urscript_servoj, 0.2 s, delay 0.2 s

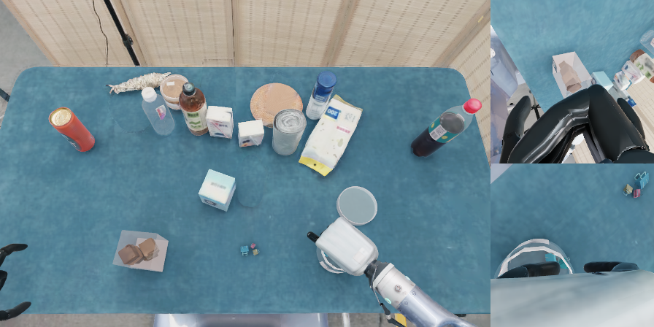R joints 34 -72 -2 -93 -98 58 -23, 338 -184 85, 0 25 -97, 61 77 19, 27, tips -10 98 111, -24 122 138, -27 79 86, -39 82 70, -56 79 65. L joints 51 -110 -97 -101 37 -45 85, 243 406 205, 37 -54 -76, 91 5 41, 98, tips 14 74 134, 26 160 137, 30 80 88, 41 83 68, 58 79 64. Camera 235 -11 846, 36 2 -93, 4 -100 0
servoj([0.5885, -1.2556, -0.0372, -1.6244, -1.7066, 1.0121, -0.3972]) # right
rq_move(189) # right
set_thumb([-0.010, 0.098, 0.111]) # right
set_index([-0.024, 0.122, 0.138]) # right
set_middle([-0.027, 0.079, 0.086]) # right
set_ring([-0.039, 0.082, 0.070]) # right
set_little([-0.056, 0.079, 0.065]) # right
servoj([0.8950, -1.9162, -1.6908, -1.7547, 0.6412, -0.7914, 1.4822]) # left
rq_move(8) # left
set_thumb([0.014, 0.074, 0.134]) # left
set_index([0.026, 0.160, 0.137]) # left
set_middle([0.030, 0.080, 0.088]) # left
set_ring([0.041, 0.083, 0.068]) # left
set_little([0.058, 0.079, 0.064]) # left

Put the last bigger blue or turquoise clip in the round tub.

servoj([0.6327, -1.3295, 0.1319, -1.9504, -1.0564, 0.8851, -0.9293]) # right
rq_move(161) # right
set_thumb([-0.010, 0.097, 0.112]) # right
set_index([-0.024, 0.123, 0.138]) # right
rq_move(1) # left
set_thumb([0.014, 0.075, 0.134]) # left
set_index([0.026, 0.159, 0.137]) # left
